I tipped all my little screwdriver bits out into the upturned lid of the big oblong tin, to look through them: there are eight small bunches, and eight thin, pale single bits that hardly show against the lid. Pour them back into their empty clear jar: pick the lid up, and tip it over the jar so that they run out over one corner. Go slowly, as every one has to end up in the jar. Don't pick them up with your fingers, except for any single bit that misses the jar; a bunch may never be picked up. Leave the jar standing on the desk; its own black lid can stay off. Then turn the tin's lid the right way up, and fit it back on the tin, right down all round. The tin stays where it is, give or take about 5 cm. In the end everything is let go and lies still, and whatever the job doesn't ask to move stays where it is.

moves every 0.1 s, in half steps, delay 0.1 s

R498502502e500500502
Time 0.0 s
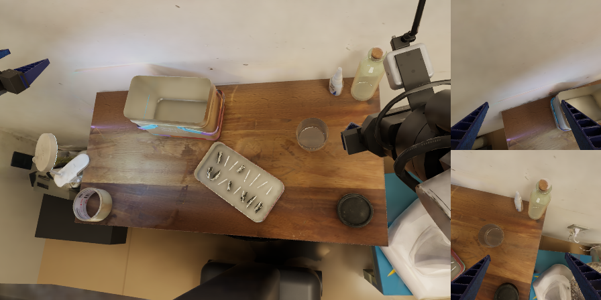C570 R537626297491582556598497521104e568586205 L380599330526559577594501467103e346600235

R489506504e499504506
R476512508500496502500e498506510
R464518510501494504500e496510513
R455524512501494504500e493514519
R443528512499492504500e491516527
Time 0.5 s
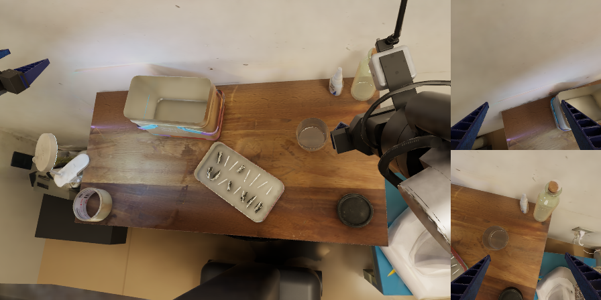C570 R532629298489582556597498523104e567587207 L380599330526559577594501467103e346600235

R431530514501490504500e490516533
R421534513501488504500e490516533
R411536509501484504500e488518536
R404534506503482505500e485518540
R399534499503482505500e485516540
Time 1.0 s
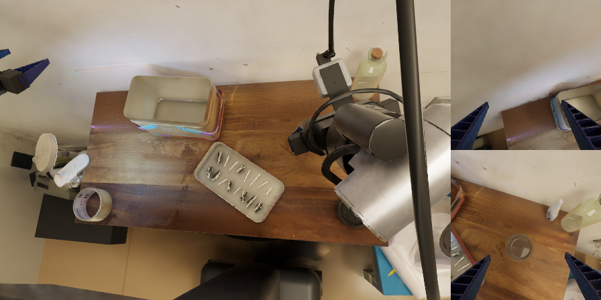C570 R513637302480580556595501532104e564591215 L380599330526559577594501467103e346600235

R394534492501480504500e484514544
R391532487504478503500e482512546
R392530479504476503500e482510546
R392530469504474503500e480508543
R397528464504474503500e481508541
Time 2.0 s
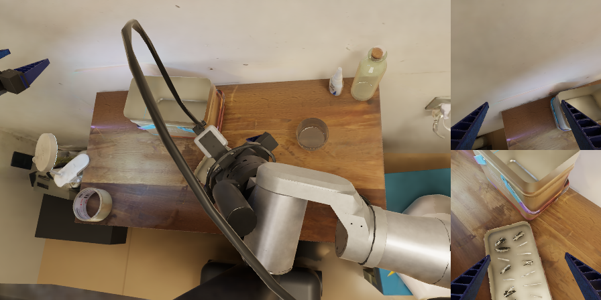C570 R464652287455575548574502568104e556595236 L380599330526559577594501467103e346600235

R449520444502478500500e487496528
R460518448500480500500e488496524
R467514456502482500500e490496521
R476512463502486500500e491498517
R483508471500490500500e492498513
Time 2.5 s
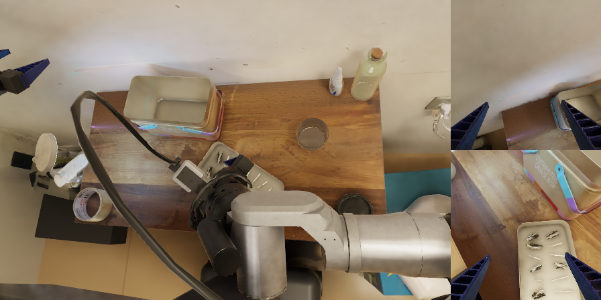C570 R452657274446574540560500580104e553595242 L380599330526559577594501467103e346600235

R489504484e494500509
R493500495e497500504
R498500498
hold
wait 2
R498508500500498500474
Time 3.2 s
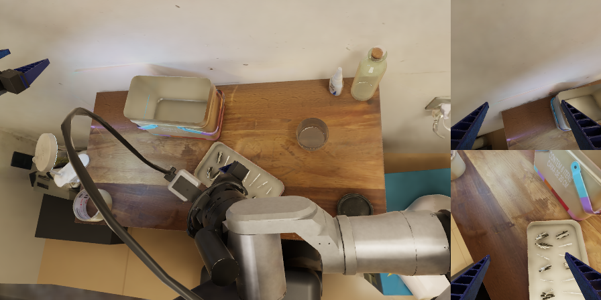C570 R451658272445574539558500581104e552595243 L380599330526559577594501467103e346600235

R498516500500498500474
R498524502500500500460
R496526499500500500472
R496528499500500500460
R498528502498500500472
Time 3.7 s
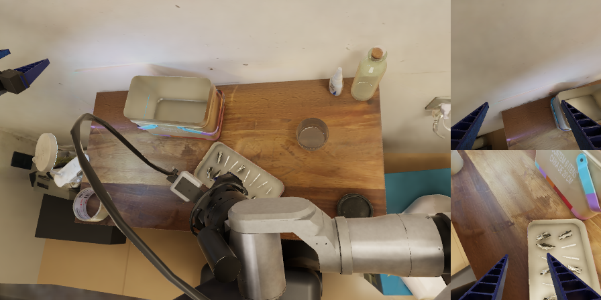C570 R450662273445574539558500582048e551596243 L380599330526559577594501467103e346600235

R498530502498500498476
R496528501500500498488
R494528501500500500494
R496530501
R493528503
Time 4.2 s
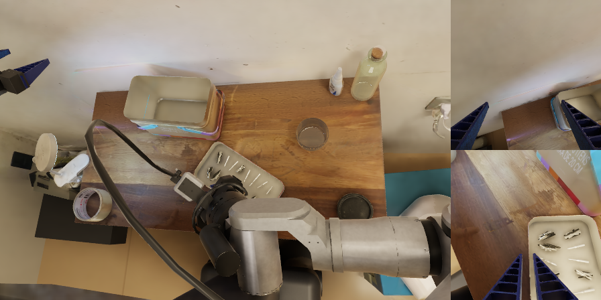C570 R449669273445574539558500582017e549599242 L380599330526559577594501467103e346600235

R493526503
R495520503
R497516504
R498508502500500500492
R500504502500500500492
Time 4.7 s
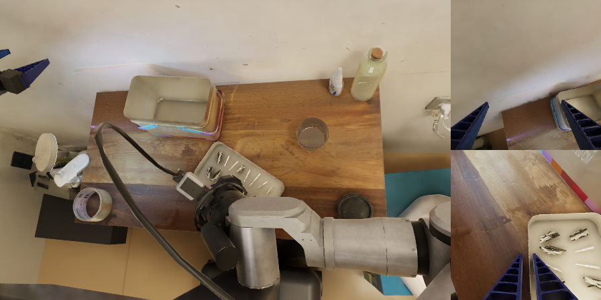C570 R448674274445574539558500582013e547601241 L380599330526559577594501467103e346600235

R500502500500500500487
R500502500500500500491
hold
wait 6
R502492498
R503484496
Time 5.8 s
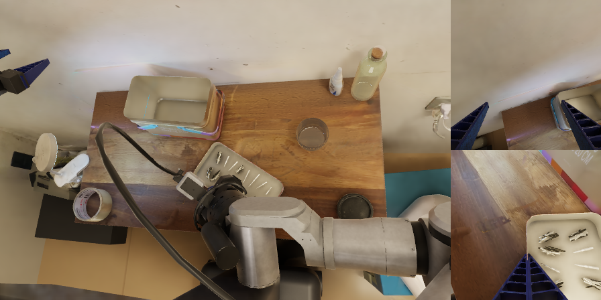C570 R448674274445574539558500582002e547601241 L380599330526559577594501467103e346600235

R507472495494500497499
R509462495493502495499
R508452501495504495499
R509454497491506494499
R509452506491508494499
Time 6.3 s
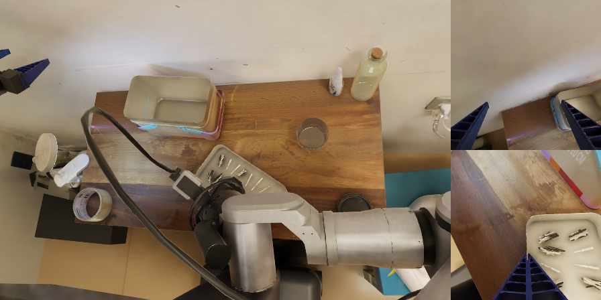C570 R450667271450579534560503580002e547598245 L380599330526559577594501467103e346600235

R506450511491508494499
R505450515491510494499
R503452517491512494499
R505458519491514494499
R506462521491516494499
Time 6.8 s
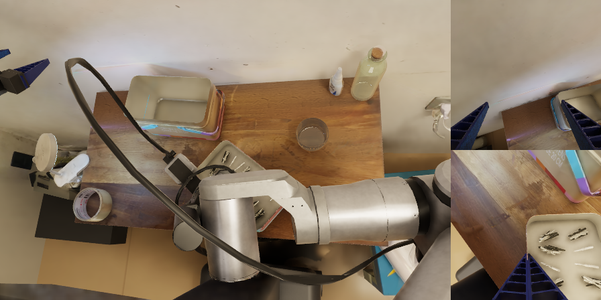C570 R453657273459586529568508573002e544593253 L380599330526559577594501467103e346600235

R508474522492518497499
R510482524496518499499
R515490521496520499499
R512490522496522497499
R512492522496524497499
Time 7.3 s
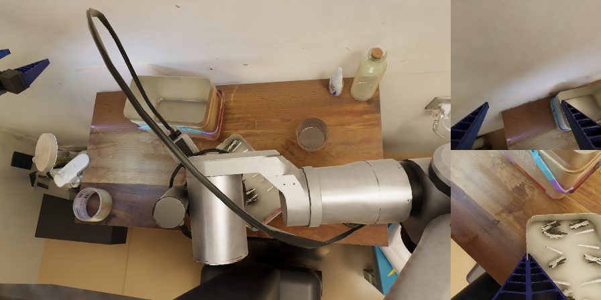C570 R457653277468590529581510558002e542592257 L380599330526559577594501467103e346600235

R512490524496524499499
R516492525496526499499
R516490527496528499499
R516492527496530501499
R515492529496530501499
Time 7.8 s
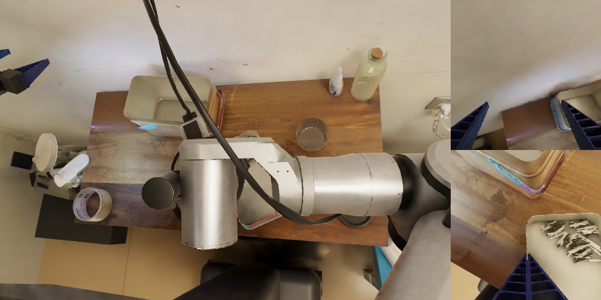C570 R461652282475592532592512538002e540592258 L380599330526559577594501467103e346600235

R518492527494532501499
R517492529496532501499e495484515
R521492532496534501499e499478518
R523492532496534499499
R525490533496534499499
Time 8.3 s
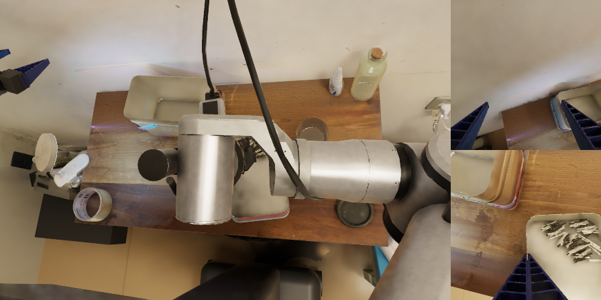C570 R466651289485593533599514508002e539590260 L380599330526559577594501467103e346600235

R521490532496532501499
R524492535497534504499e506478511
R525492533497532504499e508474514
R529494533496530501499
R525496531495530503499
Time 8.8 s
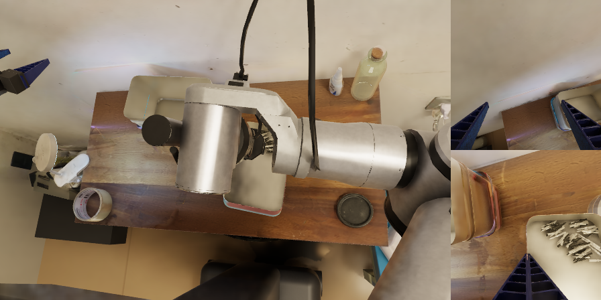C570 R472650297493595531596515475002e540587261 L380599330526559577594501467103e346600235

R527494529495528505499
R530494526493528507499e518476503
R528494527493526507499e520472503
R526492527495522507499
R521492520492518509499
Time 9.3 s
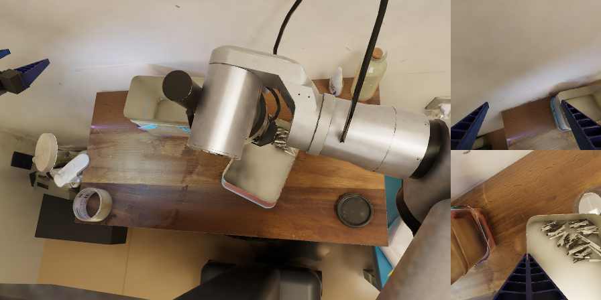C570 R478650302495596526587517454002e542584261 L380599330526559577594501467103e346600235

R521494518492516509499
R517494517497512508499
R514494513497510504499
R507496507
R501496504
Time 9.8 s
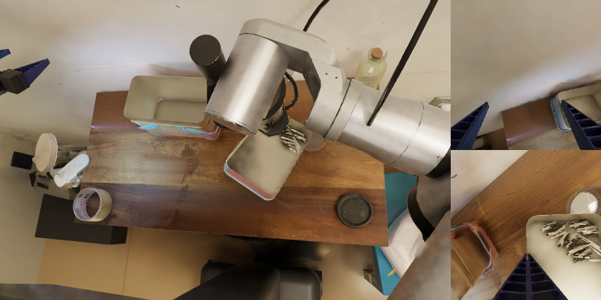C570 R483649305492597522580519444002e545583260 L380599330526559577594501467103e346600235

R500494502
R500494502
R499494504
R499496504
R500496502
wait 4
R501498504499502504499
R505496509501506508499
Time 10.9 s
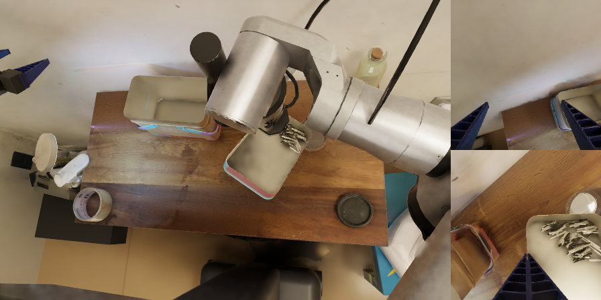C570 R483648306492597522580520443002e545583260 L380599330526559577594501467103e346600235

R510496512500510512499
R510496512497512516499
R512496514497514516499
R514496515499514516499
R512496510502514514499
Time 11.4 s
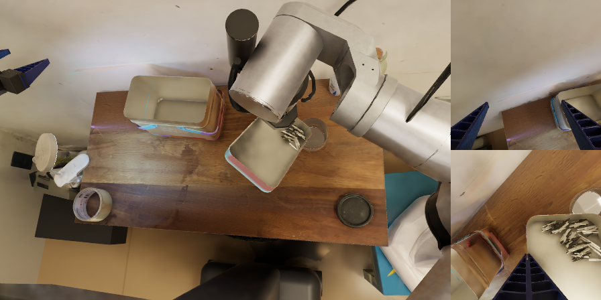C570 R484647309482596523571529436002e550583256 L380599330526559577594501467103e346600235

R513496508502512513499
R509494506502510513499
R511492506504512513499
R511492506504512515499
R511494504504512513499
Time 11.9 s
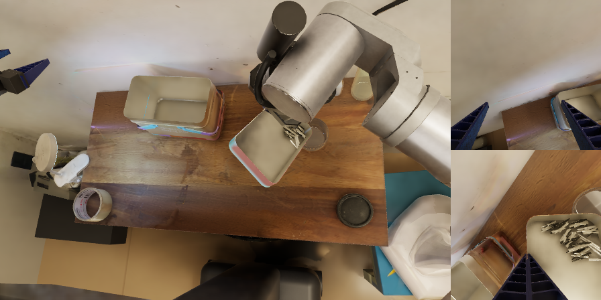C570 R488644312472592528558540429002e556583249 L380599330526559577594501467103e346600235

R511494504506512513499
R510494504506510513499
R510498502503510509499
R508498501503508507499
R506496501505506507499
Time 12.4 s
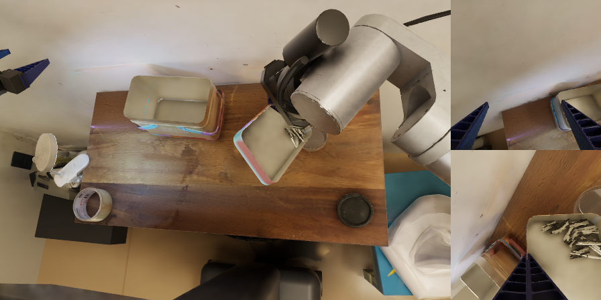C570 R490643313467588535548547426002e560584243 L380599330526559577594501467103e346600235

R508498499505508507499
R508498499505508507499
R508498499505508507499
R508498501505508505499
R506498499505506505499
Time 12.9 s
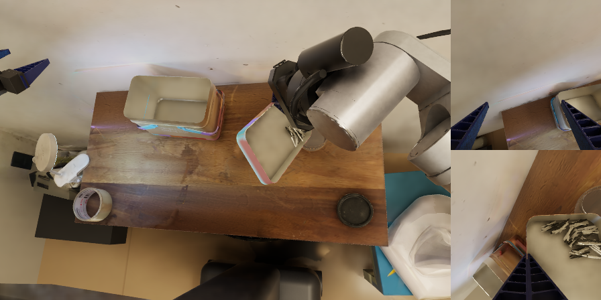C570 R492642314464584541540553425002e563584237 L380599330526559577594501467103e346600235

R506498499505506507499
R508498499505508507499
R508498499505508507499
R508498499505508507499
R508498499503508507499
